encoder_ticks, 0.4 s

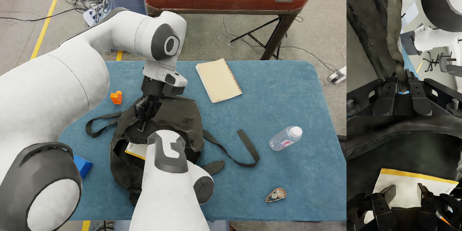R joints 77 22 -34 -141 145 166 40, 381 25 35, 39 35 -85, -8 94 35, 40. L joints 2 38 -30 -81 12 63 47, 452 84 233, -73 30 -62, -48 42 77, 9. Camera 216 -19 861, 39 1 -92, 1 -100 -1
2928,2300,1662,441,3694,3933,2509,40,2069,2485,1702,1122,2189,2764,2585,9

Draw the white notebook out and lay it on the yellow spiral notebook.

2930,2297,1661,434,3688,3926,2515,40,2069,2485,1702,1122,2189,2764,2585,0
